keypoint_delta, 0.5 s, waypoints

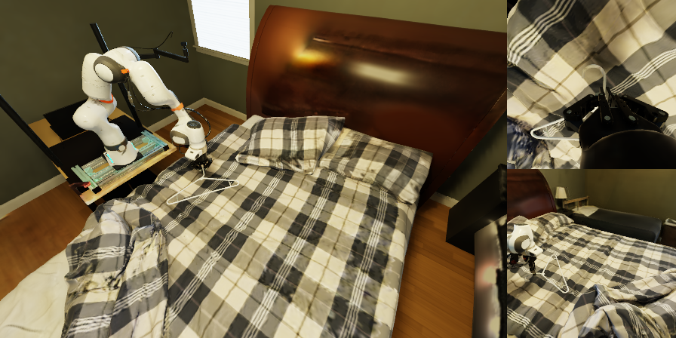R -313 948 904, -3 100 1, 95 2 31, 7. Camera 1053, 0 72 70, 100 0 0

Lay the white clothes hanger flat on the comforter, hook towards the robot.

R459531550516501490494500503
